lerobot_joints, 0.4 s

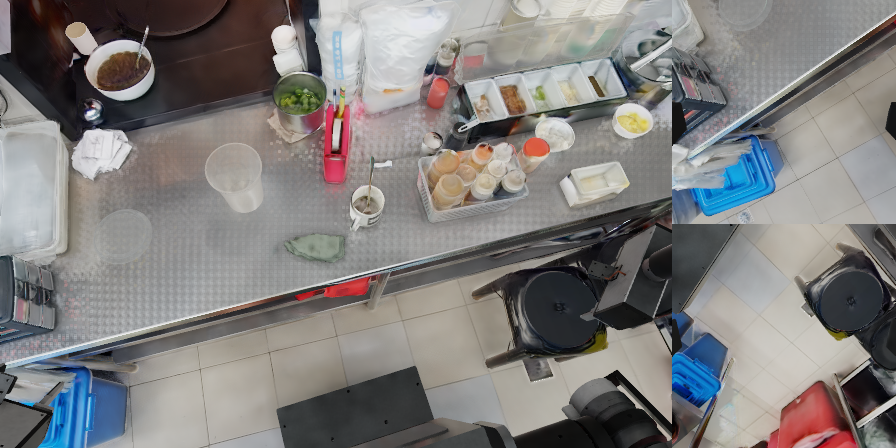R joints 52 25 -5 -114 132 118 19, 283 -455 357, -3 0 -100, 65 -76 -2, 82. L joints -14 39 100 115 57 150 -41, 409 494 425, 51 -7 -86, -54 -81 -25, 82. Torso joints 492. Base. Camera 255 43 1157, 34 -10 -93, -28 -96 0
{"right_j1.pos": 51.5, "right_j2.pos": 25.2, "right_j3.pos": -4.5, "right_j4.pos": -114.4, "right_j5.pos": 131.9, "right_j6.pos": 118.5, "right_j7.pos": 19.0, "right_grip.pos": 100, "left_j1.pos": -14.5, "left_j2.pos": 39.2, "left_j3.pos": 99.7, "left_j4.pos": 114.6, "left_j5.pos": 57.3, "left_j6.pos": 150.1, "left_j7.pos": -41.4, "left_grip.pos": 100, "t1.pos": 492.0, "forward.pos": 0.0, "left.pos": 0.0, "turn_left.pos": 0.0}

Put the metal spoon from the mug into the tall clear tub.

{"right_j1.pos": 51.5, "right_j2.pos": 25.2, "right_j3.pos": -4.5, "right_j4.pos": -114.4, "right_j5.pos": 131.9, "right_j6.pos": 118.5, "right_j7.pos": 19.0, "right_grip.pos": 100, "left_j1.pos": -14.5, "left_j2.pos": 39.2, "left_j3.pos": 99.7, "left_j4.pos": 114.6, "left_j5.pos": 57.3, "left_j6.pos": 150.1, "left_j7.pos": -41.4, "left_grip.pos": 100, "t1.pos": 492.0, "forward.pos": 19.7, "left.pos": -1.2, "turn_left.pos": 1.4}
